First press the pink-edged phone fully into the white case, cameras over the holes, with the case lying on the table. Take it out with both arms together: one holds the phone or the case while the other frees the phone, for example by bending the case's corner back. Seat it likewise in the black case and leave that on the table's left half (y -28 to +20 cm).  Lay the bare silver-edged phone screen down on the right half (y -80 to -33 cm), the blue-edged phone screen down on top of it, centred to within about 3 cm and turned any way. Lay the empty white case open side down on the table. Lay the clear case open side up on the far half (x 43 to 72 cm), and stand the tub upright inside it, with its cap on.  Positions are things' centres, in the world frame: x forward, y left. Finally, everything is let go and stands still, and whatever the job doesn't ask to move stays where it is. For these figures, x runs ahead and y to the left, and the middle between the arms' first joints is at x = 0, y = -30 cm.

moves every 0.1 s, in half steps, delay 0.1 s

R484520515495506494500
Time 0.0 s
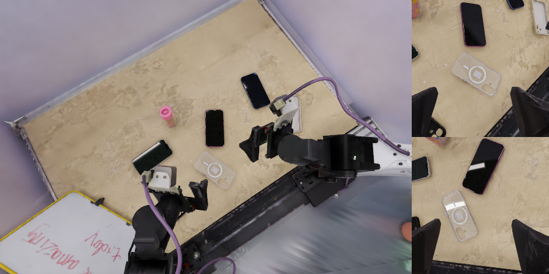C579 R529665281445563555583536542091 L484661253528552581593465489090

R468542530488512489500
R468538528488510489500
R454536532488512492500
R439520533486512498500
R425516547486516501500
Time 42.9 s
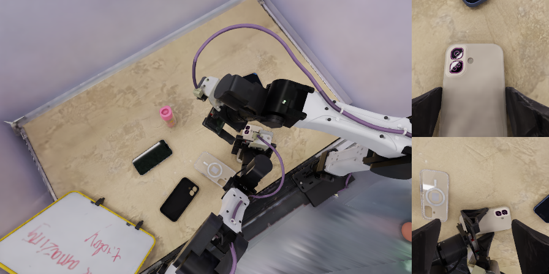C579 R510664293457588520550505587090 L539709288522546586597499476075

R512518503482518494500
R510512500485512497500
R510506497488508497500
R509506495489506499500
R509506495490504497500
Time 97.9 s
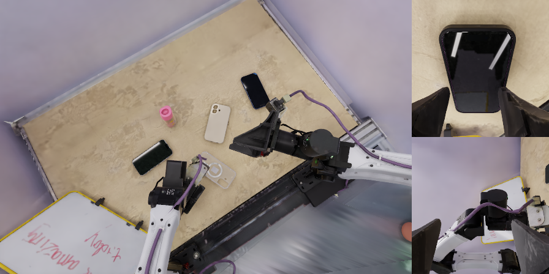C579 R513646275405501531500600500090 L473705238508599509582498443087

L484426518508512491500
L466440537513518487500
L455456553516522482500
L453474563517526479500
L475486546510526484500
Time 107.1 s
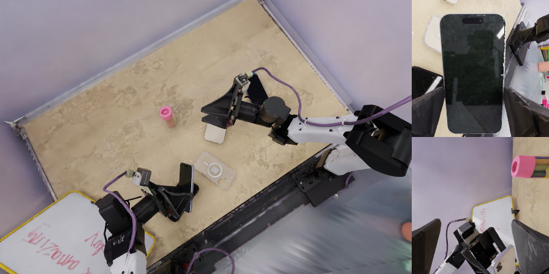C579 R493661300404500528500600499090 L480679245569536563559422479071

L529412597511466450490
L520418602511464453490
L515422603511460456490
L508420603512458457490
L505418603516458459490
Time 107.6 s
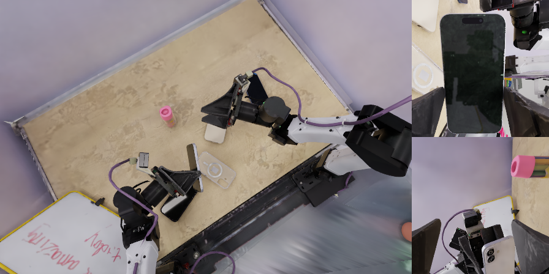C579 R493661300404500528500600499090 L486673262564521574533406498071

L498424575520466471490
L498424571523468474490
L495416568525470477490
L499416567527472479490
L497420554526476484490
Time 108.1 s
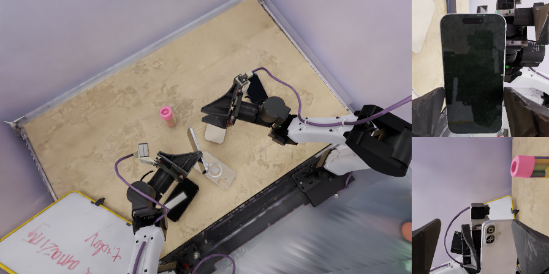C579 R493662300404500528500600499090 L489673273555516582514402510071

L493416549531478488490
L495414545533480490490
L499418544531482491490
L500420538531484491490
L499418534532484492490
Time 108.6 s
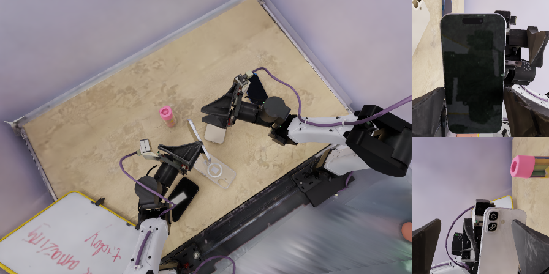C579 R493662300404500528500600499090 L489672278549515586506401514071

L497418535532484492490
L499418534532484492490
L499416531533486494490
L496416524534488498490
L494416518534490501490
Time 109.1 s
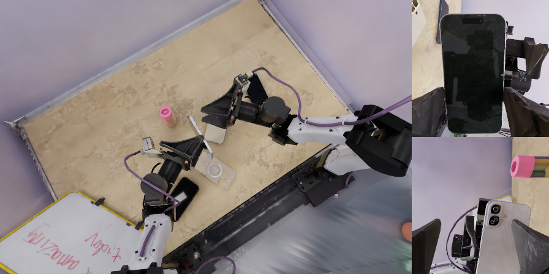C579 R493662300404500528500600499090 L490672282544514589500401516071

L494416515534492501490
L494416512535494503490
L494416512535496503490
L497420510535496503490
L497430505530498502490
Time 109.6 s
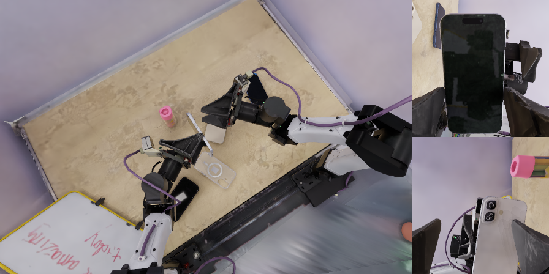C579 R493662300404500528500600499090 L490669284543511590499401513071

L498444501524498501490
L499458498518500501490
L499474498511500501490
L500492500
hold
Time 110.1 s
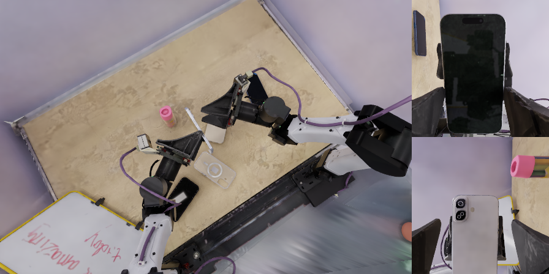C579 R493662300404500528500600499090 L490661284542500591500400500071

L500506500
L500506500
L500506500
L500506500
L500506500
L500506500
L500506500
L500506500
L500506500
L500506500
L500504500
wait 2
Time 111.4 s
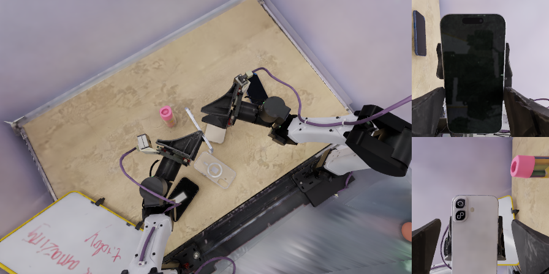C579 R493662300404500528500600499090 L490661284542501591500400501071

hold
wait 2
R494500487500498500500
R490500475500496500500
R486500470
R485500466499496498500
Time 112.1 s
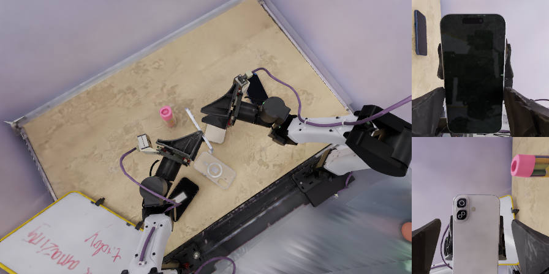C579 R493662299404500527500600499090 L490662284542501591500400501071

R488500472499498498500
R491500479
R491498482498500501500
R492496483
R494494482
